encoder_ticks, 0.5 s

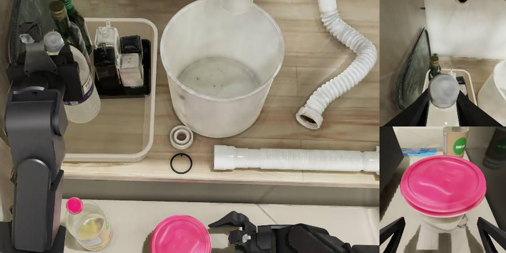R joints -31 20 76 -48 -8 38 -32, 337 -24 89, 0 91 -41, 100 0 0, 99. L joints 32 -12 -5 108 8 11 -71, 553 248 539, 92 5 -38, 6 -100 1, 34. Camera 107 22 1234, 42 1 -91, 3 -100 0
1690,2276,2916,1507,1958,2478,1689,99,2410,1908,1988,3275,2139,2178,1240,34

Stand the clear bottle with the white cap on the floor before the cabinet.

1689,2328,2900,1438,1938,2489,1706,99,2313,1900,1982,3429,2162,2168,1196,0
